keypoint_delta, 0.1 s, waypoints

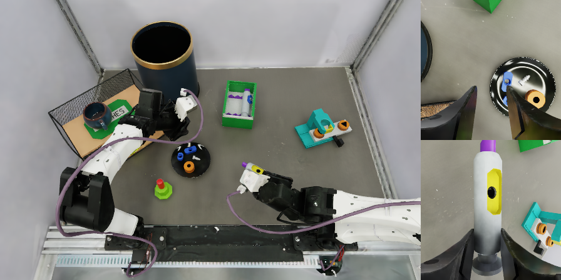R 167 839 317, -32 61 73, 40 -61 68, 32. L -117 813 504, 64 63 44, 51 9 -86, 39. Camera 965, -3 87 48, 100 3 0

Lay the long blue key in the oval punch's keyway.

R500499500512481522487521479 L505532496504495490516497486
